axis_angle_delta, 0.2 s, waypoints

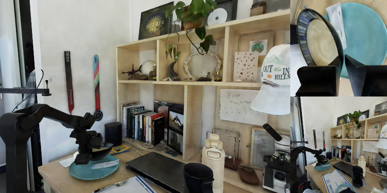R 329 232 103, 38 32 -87, -56 -67 -49, 6. Camera 17 -568 507, 65 75 -11, 76 -65 0

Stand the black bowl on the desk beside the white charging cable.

position: 0.1 0.0 0.1; rotation: 0.71 -0.67 0.20 0.8; gripper: 0.0
